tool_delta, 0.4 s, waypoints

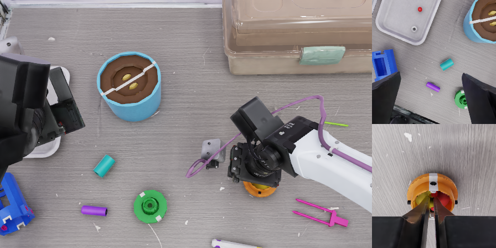R 125 819 255, -24 97 8, 15 -5 99, 8. L -269 598 287, -26 73 63, 93 1 38, 90. Camera 856, -3 90 42, 100 4 0

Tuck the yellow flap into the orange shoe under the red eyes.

R497495500522499512493 L500500500500500500500
